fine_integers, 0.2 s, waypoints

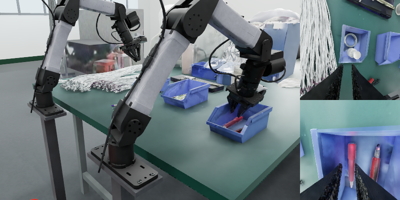R 436 -324 50, 21 31 -93, -1 -95 -32, 28. L 461 242 157, 33 -27 -90, 5 -95 31, 21. Camera -289 -683 357, 63 70 -33, 74 -67 0
43604,-32372,4982,-28061,563,-2896,2811,46111,24185,15715,27995,1495,4648,2096

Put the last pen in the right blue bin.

42225,-30869,13227,-28263,921,-2882,2916,46101,24185,15719,27997,1494,4642,2168
